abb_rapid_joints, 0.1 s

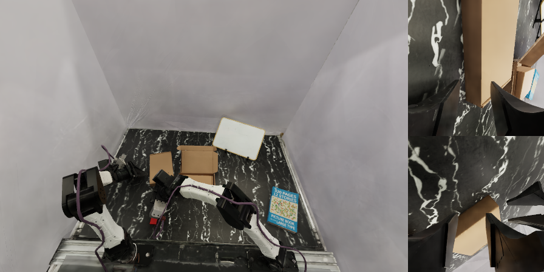R joints 63 135 108 -31 -12 -111, 265 226 53, 5 55 -83, 3 83 56, 41. L joints 28 106 48 0 52 -18, 361 339 45, 66 -55 -52, 14 -58 80, 39. Camera -104 6 887, 68 0 -73, 3 -100 3
T_ROB_R: MoveAbsJ [63.0,135.3,108.1,-31.0,-12.2,-110.6], vmax, fine, tool0;
T_ROB_R: g_MoveTo 41.1;
T_ROB_L: MoveAbsJ [28.2,106.2,47.6,0.3,52.5,-17.8], vmax, fine, tool0;
T_ROB_L: g_MoveTo 38.8;

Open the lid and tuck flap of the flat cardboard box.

T_ROB_R: MoveAbsJ [63.0,135.5,108.1,-30.3,-9.9,-110.9], vmax, fine, tool0;
T_ROB_R: g_MoveTo 40.0;
T_ROB_L: MoveAbsJ [28.6,106.3,47.5,1.2,55.3,-18.2], vmax, fine, tool0;
T_ROB_L: g_MoveTo 40.0;
